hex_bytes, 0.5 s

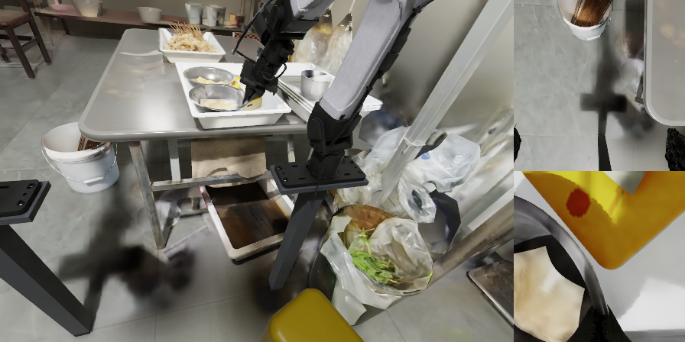R 5 281 641, -37 89 25, 93 38 2, 4. L -532 29 485, -12 90 43, 96 -1 28, 94. Camera 342, 8 64 76, 99 -13 0

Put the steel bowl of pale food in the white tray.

7F28008028177E57FFA86800800800800800800000
